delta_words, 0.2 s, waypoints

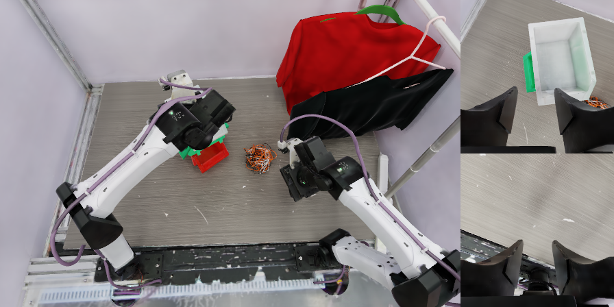R 192 771 296, -20 91 36, 87 0 49, 44. L -134 607 426, -38 52 76, 90 2 43, 54. Camera 902, -1 88 48, 100 1 0

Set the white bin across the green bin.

done
